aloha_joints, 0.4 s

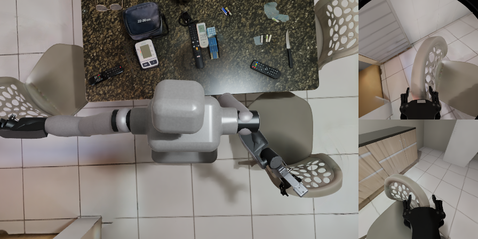R joints 19 -4 141 -134 -11 58 7, -311 -516 125, -62 -57 -55, -64 76 -6, 70. L joints 7 49 -88 -46 33 53 -37, -22 902 34, 3 54 -84, 91 -36 -20, 69. Camera -3 -1 1400, 1 2 -100, 1 -100 -2
[0.127, 0.852, -1.541, -0.803, 0.574, 0.931, -0.652, 0.99, 0.326, -0.075, 2.467, -2.339, -0.186, 1.012, 0.127, 1.00]

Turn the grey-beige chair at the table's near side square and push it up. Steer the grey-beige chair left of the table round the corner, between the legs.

[0.102, 0.885, -1.556, -0.706, 0.564, 0.867, -0.606, 0.42, 0.326, -0.075, 2.467, -2.339, -0.186, 1.012, 0.127, 1.00]
